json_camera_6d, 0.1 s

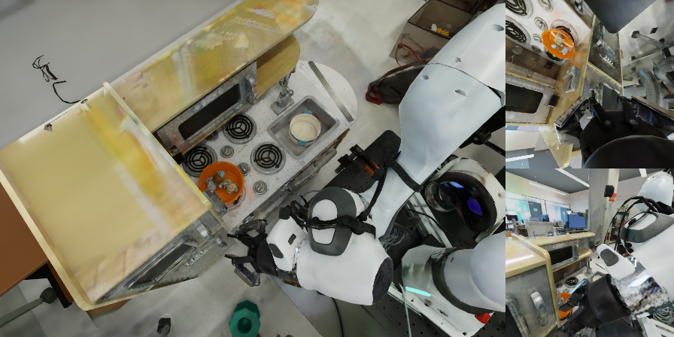R -49 182 641, -70 5 71, -11 98 -18, 43. Camera 973, 0 -33 -95
{"arm": {"position": [-0.049, 0.182, 0.641], "rotation": [0.704, 0.204, 0.680, -0.111, 0.978, -0.178], "gripper": 0.043}}

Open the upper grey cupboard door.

{"arm": {"position": [-0.055, 0.171, 0.612], "rotation": [0.613, 0.431, 0.662, -0.298, 0.902, -0.312], "gripper": 0.043}}
